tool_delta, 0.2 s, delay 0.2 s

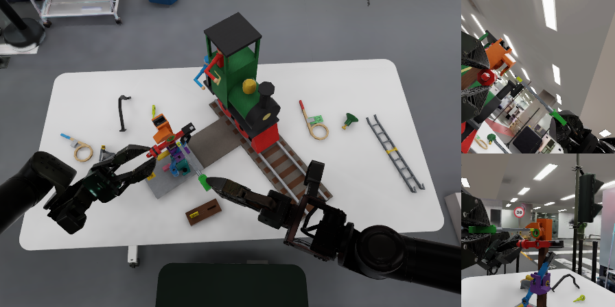R -48 599 185, -91 2 42, 3 100 3, 9. L -196 643 270, 86 -31 40, 49 70 -51, 23. Camera 856, -1 92 39, 100 1 0

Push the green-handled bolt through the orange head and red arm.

R497508510502500503491 L500500500500500500477
